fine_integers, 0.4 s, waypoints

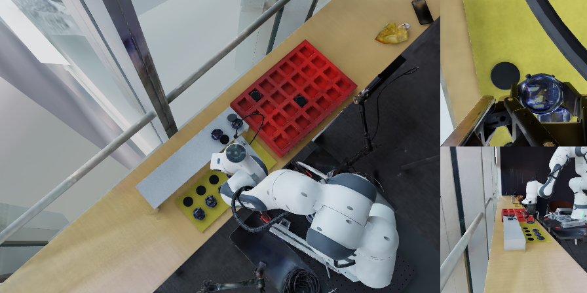R 508 128 64, -1 -1 -100, -100 7 1, 54. Camera 341 362 1466, 20 -19 -96, -67 -74 1
50830,12794,6420,21311,-22889,70,5432

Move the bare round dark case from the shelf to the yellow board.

47943,12526,3841,22298,-22095,31,1394
